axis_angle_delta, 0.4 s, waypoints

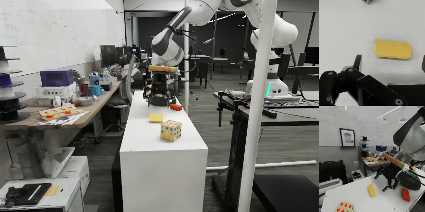R 626 252 60, 3 69 -72, 100 3 6, 89. Camera 641 1076 321, -2 -95 -30, -100 2 1

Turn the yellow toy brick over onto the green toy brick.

position: 1.0 1.3 -0.1; rotation: 0.63 0.47 -0.61 6.8; gripper: 8.8
